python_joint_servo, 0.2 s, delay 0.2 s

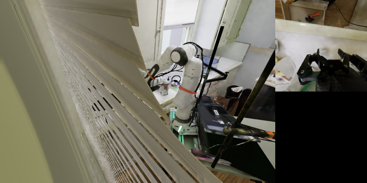R joints -36 0 1 -153 9 159 -9, 361 -254 94, 9 -2 -100, 56 82 3, 80. Camera 178 866 938, 20 -81 -56, -97 -24 0
arm.servo_j([-0.629, 0.001, 0.019, -2.666, 0.153, 2.771, -0.157])
arm.gripper.move(0.080)

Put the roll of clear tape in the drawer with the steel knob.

arm.servo_j([-0.647, 0.099, -0.001, -2.507, 0.101, 2.746, -0.238])
